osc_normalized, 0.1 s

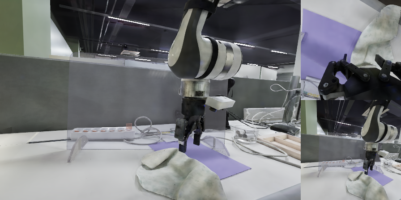R 417 -3 83, -1 0 -100, -39 92 1, 88. Camera 40 309 282, 91 -39 -10, -39 -92 5

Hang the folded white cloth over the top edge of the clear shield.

[0.003, 0.001, 0.000, 0.000, 0.000, 0.000, -0.99]
